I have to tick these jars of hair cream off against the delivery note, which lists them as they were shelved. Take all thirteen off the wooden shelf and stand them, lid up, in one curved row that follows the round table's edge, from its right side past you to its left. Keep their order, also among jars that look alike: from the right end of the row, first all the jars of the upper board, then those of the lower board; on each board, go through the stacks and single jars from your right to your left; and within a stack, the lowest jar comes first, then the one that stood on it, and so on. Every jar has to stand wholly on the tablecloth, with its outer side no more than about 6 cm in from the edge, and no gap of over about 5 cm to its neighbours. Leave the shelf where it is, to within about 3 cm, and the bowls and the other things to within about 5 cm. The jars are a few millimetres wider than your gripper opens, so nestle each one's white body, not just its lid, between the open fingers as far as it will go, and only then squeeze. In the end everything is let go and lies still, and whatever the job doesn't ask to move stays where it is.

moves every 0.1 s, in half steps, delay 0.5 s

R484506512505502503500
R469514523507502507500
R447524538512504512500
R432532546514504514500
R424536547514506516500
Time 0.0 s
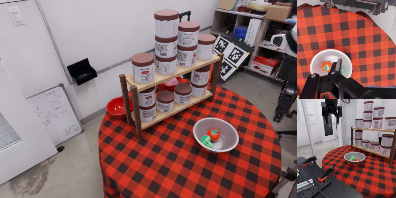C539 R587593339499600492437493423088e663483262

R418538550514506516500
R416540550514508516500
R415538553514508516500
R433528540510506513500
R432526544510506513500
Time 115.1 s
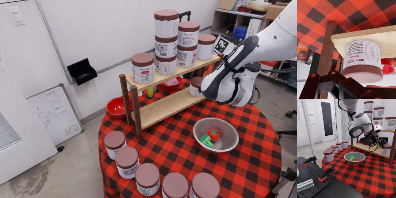C539 R572645442483577562404501473088e613519345

R501498496
R503498495
R503498495
R503498495
R503498495
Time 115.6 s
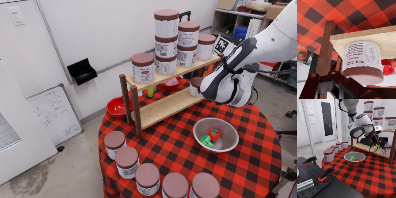C539 R571646443483577562404500473088e612521345

R503498495
R503498495
R503498495
R503498495
R503498495
R504496497
R502496498
R502496500
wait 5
R497512510502500500500
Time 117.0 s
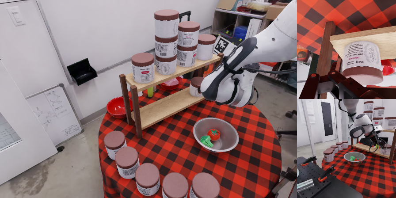C539 R571645442483577562404500473088e612521345

R495522521
R489538538506500501500
R483552553508500503500
R482554557508500503500
R480552561510500503500
R480544561510500503500
R480536559510500503500
R482530555510500503500e478560515
R483524551508500501500e477552509
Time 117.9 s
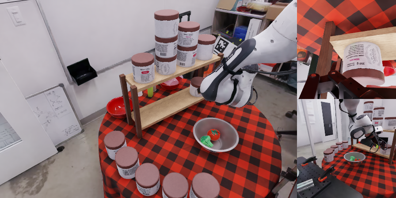C539 R571648445483577562404500473088e612523347

R484520545506500501500
R479516539
R475514536
R477514536
R480516531
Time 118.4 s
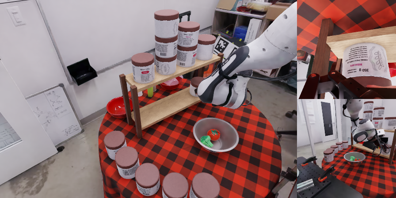C539 R570653452482575564404500473088e611531350

R483516525
R484518518
R486516516
R486516516
R488516516
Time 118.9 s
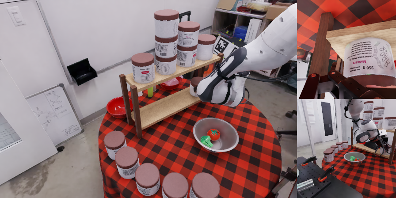C539 R569653456481575564404499473088e610533350

R488514514
R492512511
R495506507
R499500504
R502494502
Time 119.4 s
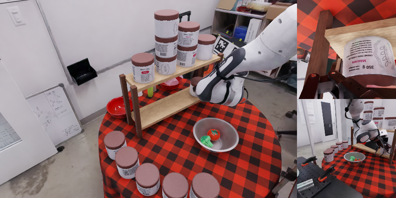C539 R568654457481574564404499473088e609534350

R502494500
R502494498
R502494498
R502494498
R502494498
